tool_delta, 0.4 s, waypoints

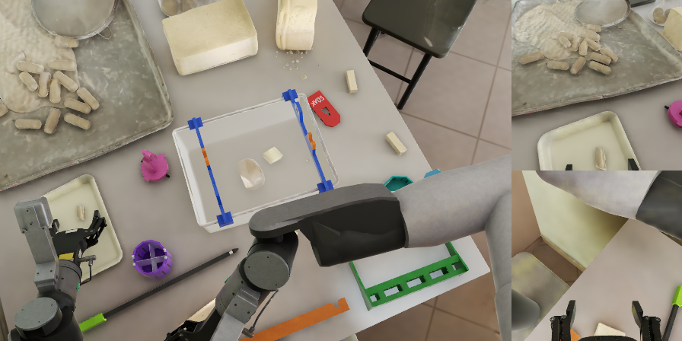R -100 846 -24, -47 71 -53, -84 -18 51, 69. L -337 931 222, -15 64 75, 98 0 19, 70. Camera 968, 0 94 33, 100 0 0

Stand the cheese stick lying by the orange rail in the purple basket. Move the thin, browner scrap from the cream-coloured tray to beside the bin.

R324464428520436491501 L500500500500500500501
